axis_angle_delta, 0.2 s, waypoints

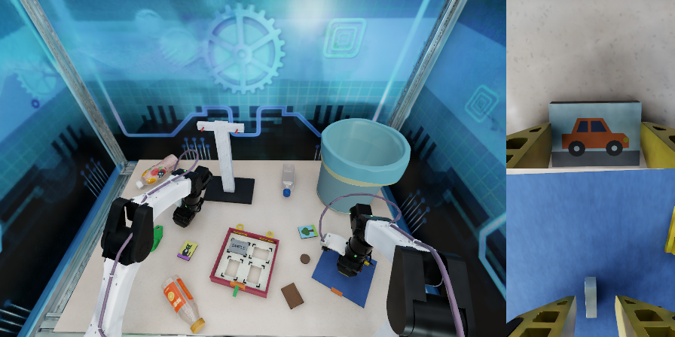R 280 -346 27, 2 1 -100, 86 -52 1, 26. L 467 212 13, 11 32 -94, 94 -34 -1, 61. Camera -42 -63 807, 69 3 -72, 2 -100 -1

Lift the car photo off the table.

right position: 0.9 0.8 2.2; rotation: -0.03 -0.94 0.33 1.5; gripper: 2.7
left position: 0.0 0.0 0.0; gripper: 2.0
